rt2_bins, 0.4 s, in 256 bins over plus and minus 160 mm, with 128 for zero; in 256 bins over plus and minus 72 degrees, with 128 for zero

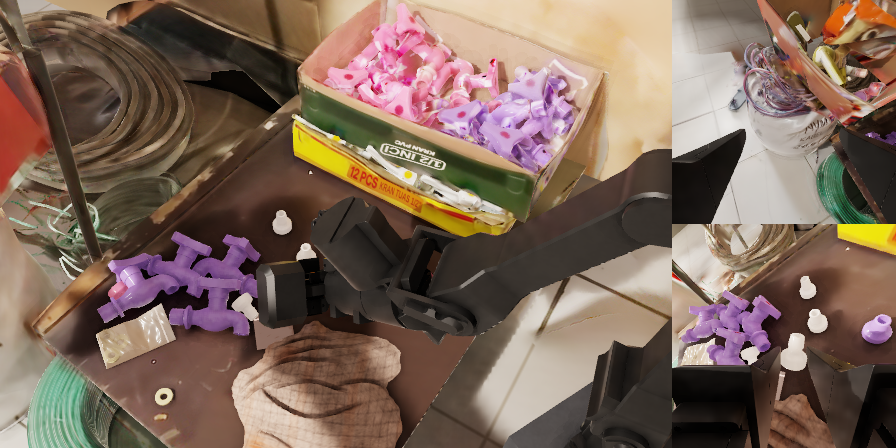R 319 -140 49, 75 19 -64, -8 -93 -37, 21. L 352 308 297, 78 -1 -63, 0 -100 2, 86. Camera -49 43 655, 54 -32 -78, -51 -86 0

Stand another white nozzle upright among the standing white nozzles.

0 140 100 114 94 110 142 209 128 128 128 128 128 128 0
